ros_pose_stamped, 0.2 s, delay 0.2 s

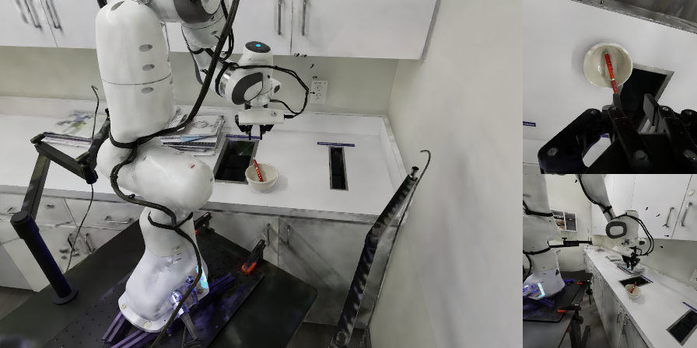R 507 113 264, 19 18 -97, -62 78 2, 34. Camera -334 -480 878, 66 45 -60, 55 -83 -1
pose: {position: {x: 0.5070, y: 0.1134, z: 0.2639}, orientation: {x: -0.326, y: 0.936, z: 0.053, w: 0.121}}
gripper: {position: 0.0340}

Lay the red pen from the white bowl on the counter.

pose: {position: {x: 0.5407, y: 0.1098, z: 0.1921}, orientation: {x: -0.426, y: 0.888, z: 0.076, w: 0.154}}
